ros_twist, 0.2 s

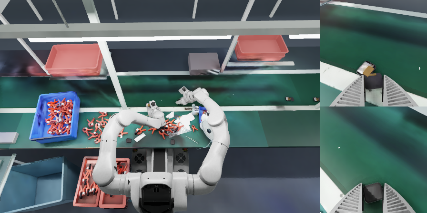R 717 -167 20, 36 34 -87, 68 -74 0, 41. L 656 72 20, 66 24 -71, 34 -94 0, 36. Camera -85 -25 1367, 49 1 -87, 0 -100 -1

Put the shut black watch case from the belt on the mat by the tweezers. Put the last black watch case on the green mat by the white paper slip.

right_twist: {linear: {x: -0.014, y: -0.002, z: 0.098}, angular: {x: 0.00, y: 0.00, z: 0.00}}
right_gripper: {position: 0.038}
left_twist: {linear: {x: -0.013, y: 0.000, z: 0.101}, angular: {x: 0.00, y: 0.00, z: 0.00}}
left_gripper: {position: 0.034}
